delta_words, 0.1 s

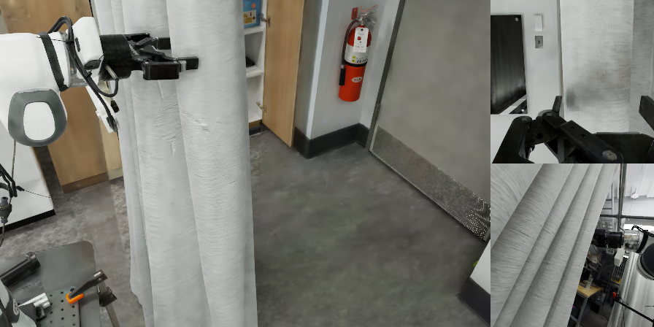R -106 350 746, 86 17 48, -49 0 87, 88. Camera 962, 0 64 77, 100 0 0

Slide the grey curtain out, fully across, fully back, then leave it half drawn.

R right 11 up 4 away 1 cw 1
